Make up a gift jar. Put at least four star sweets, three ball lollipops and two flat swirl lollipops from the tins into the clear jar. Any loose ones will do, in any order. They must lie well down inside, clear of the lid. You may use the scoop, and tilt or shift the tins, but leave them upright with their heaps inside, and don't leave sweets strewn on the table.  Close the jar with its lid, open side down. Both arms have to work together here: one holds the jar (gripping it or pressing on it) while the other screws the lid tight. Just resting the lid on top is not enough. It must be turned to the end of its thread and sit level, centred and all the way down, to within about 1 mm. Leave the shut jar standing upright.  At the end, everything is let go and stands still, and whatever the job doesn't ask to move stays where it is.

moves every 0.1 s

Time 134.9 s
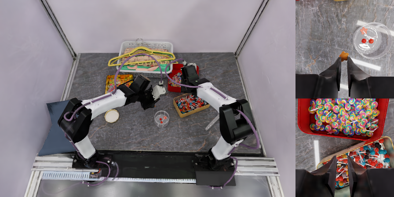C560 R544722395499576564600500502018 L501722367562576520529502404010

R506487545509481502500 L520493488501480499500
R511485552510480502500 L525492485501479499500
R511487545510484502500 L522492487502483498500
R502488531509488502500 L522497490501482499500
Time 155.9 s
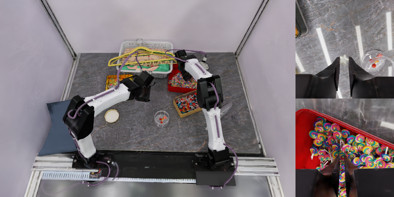C560 R556741426549581533527522406006 L490721376518586547597492479015

R503478499503500499500 L519501476491488502490
R504478504505501498500 L524500473490486502490
R503477508506501498500 L518501477492489502490
R502479510507501498500 L517502474492489502490
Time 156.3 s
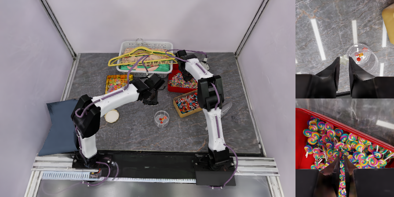C560 R556739424549582530527519405006 L499720369515590542599490487015

R502483511507501498500 L516502473491488503490
R502486512506501498500 L523500472491487503490
R502490511506501499500 L518501477493490503490
R501493510505501499500 L515511476492490505490
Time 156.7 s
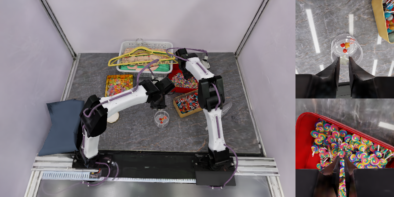C560 R557736425550580533527522406006 L508720361512592536599489495015

R501497506503500500500 L511518478491490506490
R500499504 L509518483492491506490
R500500503 L503523488493493506490
L497524491495495506490
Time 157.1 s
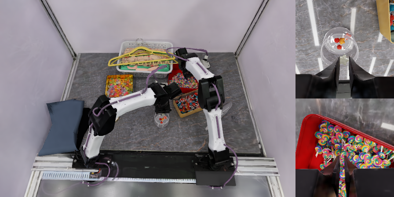C560 R557735427550579534526524407006 L512726357506595531600493502015

L495522496496497506490
L494517497497498505490
L495517498497498504490
L495514499498499503490
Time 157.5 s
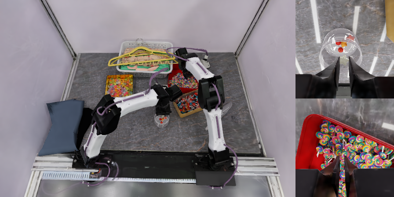C560 R557735427550579535526524407006 L512731357503596528600496504015

L496514499498499503490
L495516499498499503490
L495517498498499504490
L494516498498499504490
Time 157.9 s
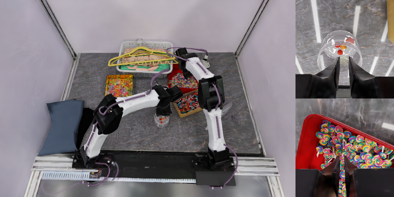C560 R557735427550579535526524407006 L512733357502596528600497504015

L494517498498499504490
L494515498498499504490
L494512498498499503490
L493509498499499503490
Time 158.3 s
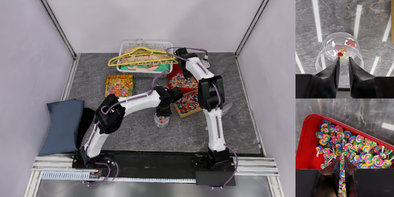C560 R557735427550579535527524407006 L512736357500596527600498504015

L494506498
L493506498
L493506498
L493506498
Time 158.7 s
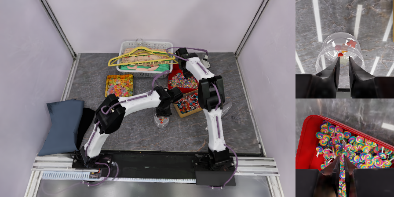C560 R557735427550579535527524407006 L512736357500596526600499504015

L495504499
L496502500
L497501500
L497501501
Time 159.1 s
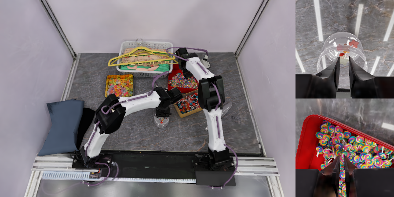C560 R557735427550579535527524407006 L511737356499597526600500505015

L498500500
hold
hold
R501486495501500500506 L499499501500500500514
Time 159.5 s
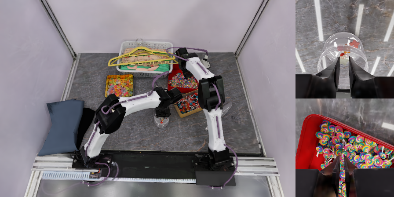C560 R557735427550580535527524407007 L511737356498597526600500505015

R502472492503500500506 L499499501500500500507
R502467490504500501505 L500499500500500500505
R504467496502497504500 L500484499501500498500
R505475503499493506500 L500469499503500495500
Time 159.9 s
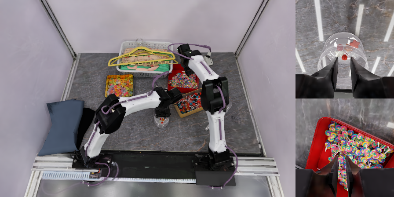C560 R557724426547579540527530409012 L511737356498597526600501505022

R505489505496491506500 L499463500503500494500
R504502512494488508500 L491453506504498493500
R500510518493486509500 L483449513503495493500
R496513519493486509500 L480456514502495494500
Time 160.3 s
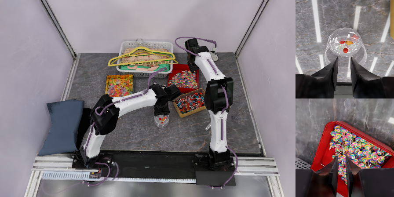C560 R560719429537582543532532411012 L509729358501596528600497507022

R494527516493490506500 L471468520499493496500
R493544507490493503500 L468479522497492498500
R491551503489495501500 L464485523496492499500
R492542503492496500500 L473487515496495498500
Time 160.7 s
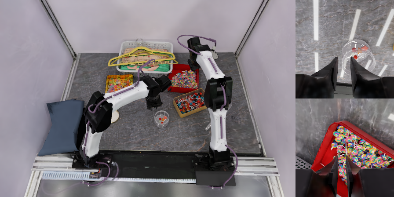C560 R560724432532586540537528411012 L498725366497596527598498519022

R493538505494497500500 L473487514496495498500
R493535507495498500500 L472487514495496497500
R493540509495499500500 L467487518495494498500
R493539508496499500500 L473486515496496497500
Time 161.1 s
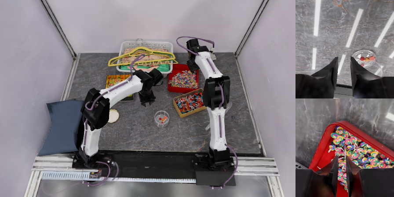C560 R559730433531587538538526411012 L489726372493597522596500527022

R494534504496499500500 L472486516496495497500
R494523503 L474485516496496497500
R494520504 L471485520495495497500
R494520503 L478485518497496497500
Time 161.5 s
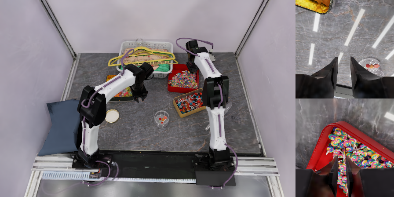C560 R559732433531587537538525411012 L479724379491598519593502536022

R495520503 L475489519496495498500
R495519503 L474495517494495499500
R496514502 L470497520493494499500
R497506502 L475498516494496499500
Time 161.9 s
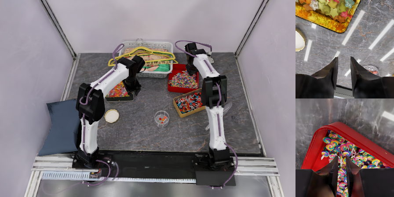C560 R559738433531588534538522410012 L470723386489598515590504544022

R498496503 L473497517494495499500
R498492504 L474495516494496499500
R499493503 L471494521493494499500
R499496501 L476496516494496498500
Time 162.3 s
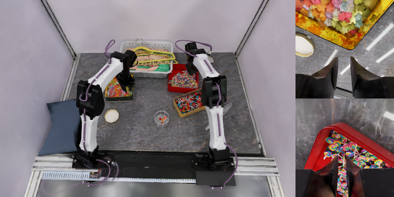C560 R559737434531588536538523410012 L461722393486598511586506551022

R499498499 L473504513492495499500
R500499498 L474511508491496499500
R500499498 L480511507491497499500
L488517502492498499500
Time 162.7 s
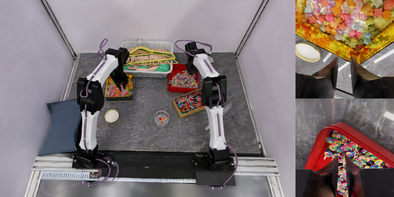C560 R559737434531588536538523410012 L452727398484599503582512557022

L494518497493500498500
L499518494494501498500
L501514494495502498500
L502515496495502497500
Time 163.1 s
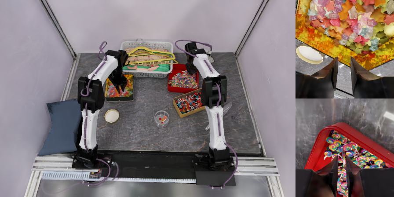C560 R559737434531588536538523410012 L450731396482598498581516557022

L502515498496501497500
L502515498496501497500
R500497500 L501514498497501497500
R499496501 L501513498497501497500
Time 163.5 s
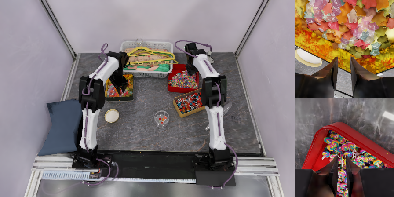C560 R559738434531588535538522410012 L450735396482598496581517556022

R500496501 L501512498497501497500
R500496501 L501512499497501497500
R500496501 L501511499497501497500
R500496501 L501509498497501497500
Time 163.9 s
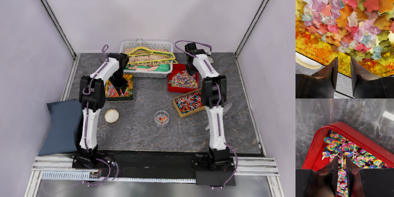C560 R559738434531588535538522410012 L450737396481598495581518556022

R500496501 L501506498498501497500
R500496501 L502503498498501497500
R500496501 L502502499498501497500
R500496501 L502501499498501497500
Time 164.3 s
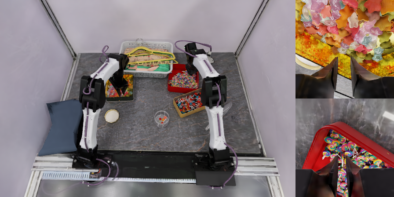C560 R559738434531588535538523410012 L450738395482598494581519556022

R500497501 L502501500499501497500
hold
hold
hold
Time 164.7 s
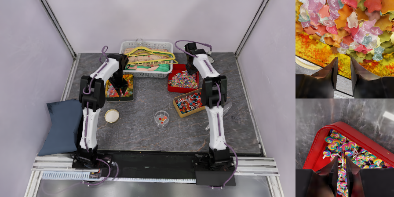C560 R559737434531588536538523410012 L450738395484598493582518555022

hold
hold
hold
hold
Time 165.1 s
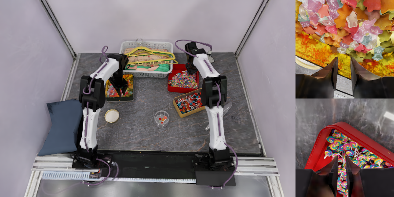C560 R559737434531588536538524410012 L450738395484598493582517555022

R500501499
R500502499
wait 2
R499505499499500499500 L497504499499499501500
R497508499 L495507498498498501500
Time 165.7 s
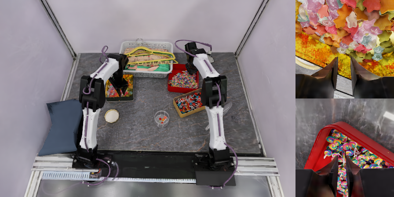C560 R559737434531588536538523410012 L450738395484598493582517555022

R497509499498499499500 L494508498497498501500
R498512499 L494511497496498501500
R500514500 L494513497496498501500
R501517500497500499500 L496511497496499501500
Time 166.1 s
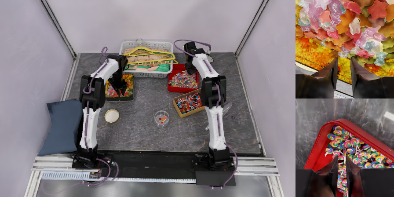C560 R557736434531588537539524411012 L449741395484598490581519555022

R502520500497500499500 L497510497497499501500
R501522500496500499500 L498510498497499501500
R502526498495500499500 L498508498
R502526498495500499500 L498507499
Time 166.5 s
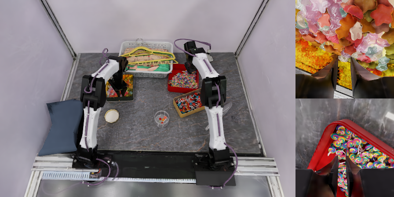C560 R557735435530587538539525411012 L448743394483598488581521555022

R502528496495500499500 L498504499
R502528496494500499500 L498503499
R502528496494500499500 L498502499
R502528496495500499500 L498503499
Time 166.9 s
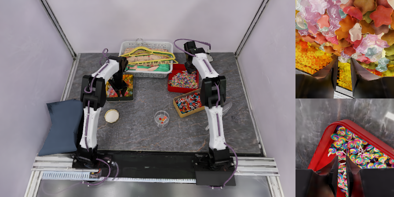C560 R557737435531588537539524411012 L448744394483598488581521555022

R502525495495500499500 L498502499
R502517496496500499500 L499502499
R502509497 L499502499
R502509497 L499502499
R502508497 L499502499
R501508497 L499502499
R501508497 L499502499
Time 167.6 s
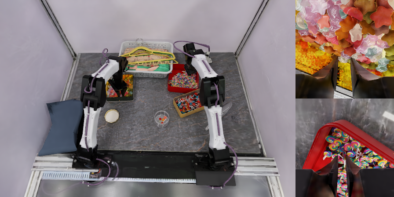C560 R557740435531588535539522411012 L448744394483598488581521555021

R501508497 L499502499
R501508497 L499502499
R501507497 L499502499
R501507498 L499502499
R501507497 L499502499
R501507498 L499502499
R501507498 L499502499
R501507498 L499502499
R501507498 L499502499
R500507497 L499502499
R502501496499501499500 L499501499499500501486
R504496494 L499501499499500501486
R504498494 L499501499499500501490
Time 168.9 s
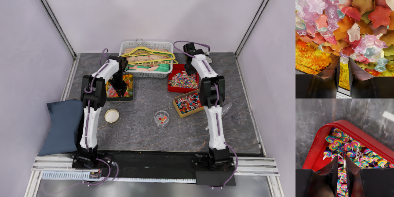C560 R557740435531588535539522411012 L449744395484598487581521556014

R504501495 L498501499500500501494
R503503495 L499496499501501501494
R502505495 L500491500502501500494
R502507495498501499500 L500488500
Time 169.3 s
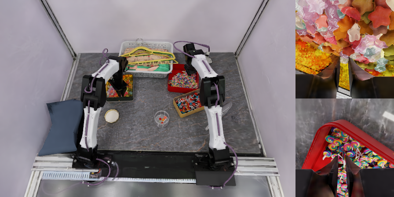C560 R557740435531588535539522411012 L449744395484598487581521556014

R502507495 L500486500503501500490
R502507496 L501483500504501500490
R502507496 L501480500505501500490
R502506496 L502477501505501499490
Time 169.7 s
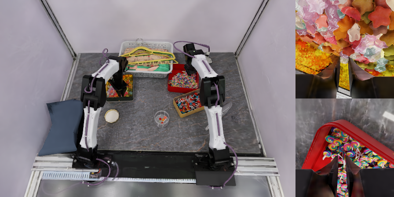C560 R557740435531588535539522411012 L449744394484598488580521556014

R502506496 L502476501506501499490
R502506496 L502476501506502499490
R502506496 L502476501505502499490
R502507496 L502477501505502499490
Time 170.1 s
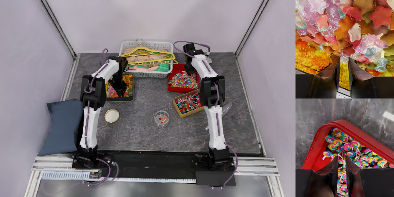C560 R557740435531588535539522411012 L448744394483598488580521556014

R502506496 L503477501505502499490
R502506496 L503477501505502499490
R502507496 L503477502505501499490
R502506496 L503479503505501499490
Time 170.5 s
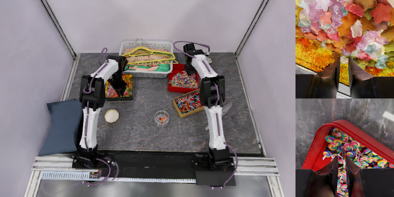C560 R557740435531588535539522411012 L448741394483598490580520556014

R502507496 L503484502504501499490
R502506496 L502493501
R502506496
R502507496 L502504499
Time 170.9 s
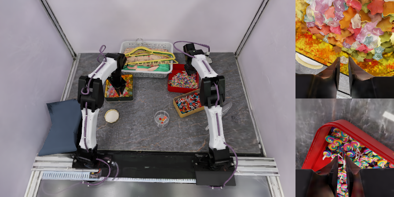C560 R557740435531588535539522411012 L448737395484598494581517557014

R503506496 L502504499
R503507496 L502504499
R502507496 L502504499
R502507496 L501504499
R502507496 L501504500
R502506496 L500504500
R502506496 L500503500
R502507496 L500503500
R503501495 L502489503502500499490
R503495494499501500500 L504474506505501498490
R503492494 L505467508506501498490
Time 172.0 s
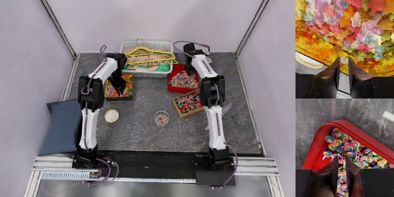C560 R557740435531588535539522411012 L449736395484598494581517556014

R503491494 L514456506510503497490
R503490494500501500500 L522450501513505496490
R503490493 L522453497512505496490
R503491493 L528461489512507497490
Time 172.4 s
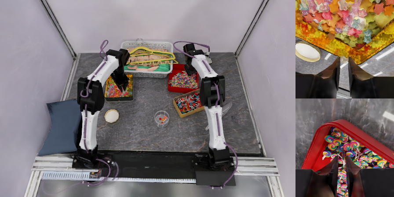C560 R557740435531588535539522411012 L455726396486599503584510553014

R503490494 L531476483511507498490
R503490495 L535488477510508498490
R503490495 L529491487510506498490
R502492495 L531489493513505497490
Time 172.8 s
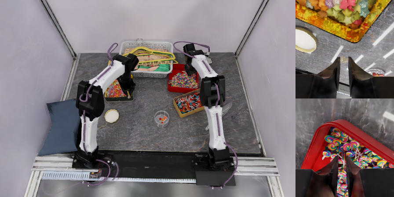C560 R557740434531588536539522411012 L464724385487599507590509543014

R502494495 L532487495514505496490
R502495495 L535488490515505496490
R502495496499501499500 L531487493513504496490
R502497496 L534486493514505496490
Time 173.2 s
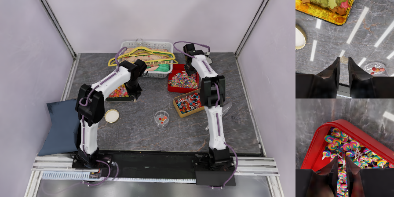C560 R557740434531588536539522411012 L474724379489598515593505535014

R502498496 L534487494514504496490
R502499497 L536488489514505496490
R502500497 L530488492512504496490
R502501497498501499500 L533486492513505495490
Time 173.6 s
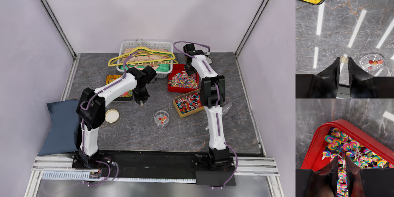C560 R557740434531588536539522411012 L483724373491597523596502527014

R502503497 L533486493514504495490
R502504497 L537487489514505495490
R502504497 L532487492512504495490
R502505497 L535486492512504494490
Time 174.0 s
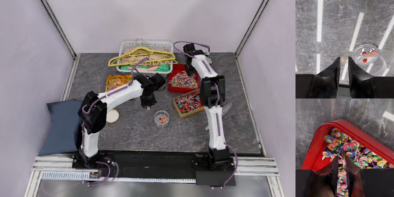C560 R557740434531588535539522411012 L493724366495595530598500518014

R502505497 L534486492513504494490
R502506497 L538486489514505494490
R502506497 L532487491512504495490
R502506497 L534491491511504495490
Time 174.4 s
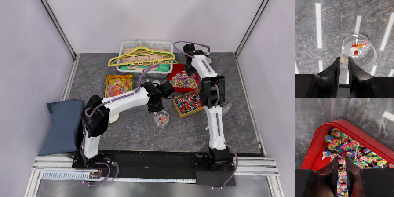C560 R557740434531588535539522411012 L502724359499593537600498508014

R502506497 L533498494511503496490
R502506497 L530500497510502496490
R502506497 L524511501507501498490
R501506497 L516520506504499500490
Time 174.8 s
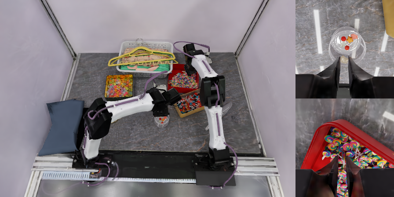C560 R557740434531588535539522411012 L509725355502591542600497502014

R502506497 L509524512503497501490
R502506497 L506518512503497500490
R502506497 L505514511503497499490
R502506497 L504511510503497499490
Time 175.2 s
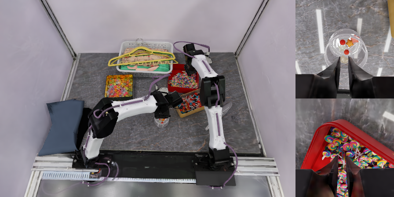C560 R557740434531588535539522411012 L510730355499591541600500502014

R502506497 L504512510503497499490
R502506497 L504514510502497500490
R502506497 L503514509502497500490
R502506497 L504513509502497500490
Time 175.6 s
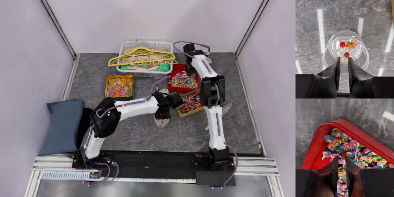C560 R557740434531588535539522411012 L510734356498591541600501502013

R502506497 L504511510502497499490
R501506497 L503509510502497499490
R502506497 L503507509502497499490
R502506497 L503504509502497499490
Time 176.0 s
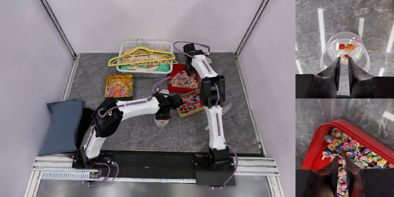C560 R557740434531588535539522411012 L510736356497591540600502502013

R502506497 L502503509503497498490
R502506497 L502502509503497498490
R502506497 L503502509503497498490
R502506497 L502501508502498498490
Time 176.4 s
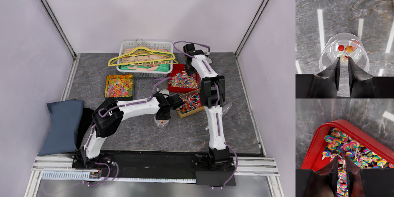C560 R557740434531588535539522411012 L511736356498591541600501503013

R502506497 L501501507
R501506497 L500501505
R502506497 L500501502
R502506497
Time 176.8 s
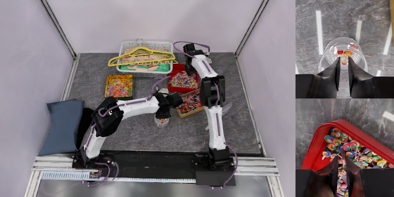C560 R557740434531588535539522411012 L511736358498591542600500505013

R502506497
R502506497
R502506497
R502506497
R504499497 L500500499500500501514
R507492497500502500500 L500500499500500501507
R507491496 L499485499501500498506
